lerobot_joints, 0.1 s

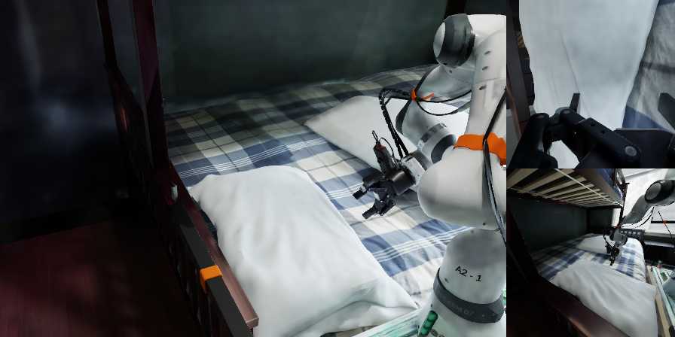R joints -39 38 3 -119 48 105 110, 436 -90 119, 6 88 -47, -3 -47 -88, 88. Camera -380 644 856, 78 -37 -50, -43 -90 0
{"j1.pos": -39.2, "j2.pos": 38.2, "j3.pos": 3.3, "j4.pos": -118.8, "j5.pos": 48.5, "j6.pos": 105.3, "j7.pos": 110.1, "grip.pos": 100}

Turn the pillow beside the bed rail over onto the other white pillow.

{"j1.pos": -39.2, "j2.pos": 37.6, "j3.pos": 3.3, "j4.pos": -119.3, "j5.pos": 48.6, "j6.pos": 105.4, "j7.pos": 110.3, "grip.pos": 100}
